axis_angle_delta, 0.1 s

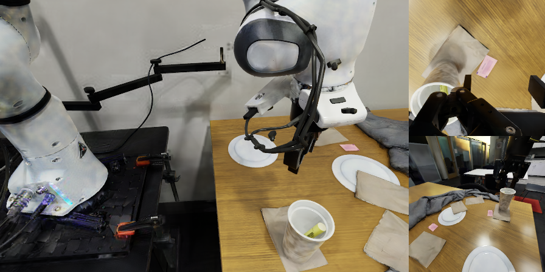R 546 -33 210, 9 7 -99, 71 70 11, 72. Camera 327 -367 572, 1 78 -63, 100 -6 -6

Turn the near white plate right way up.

position: 0.4 4.3 -0.9; rotation: 0.29 0.03 -0.96 33.3; gripper: 8.7
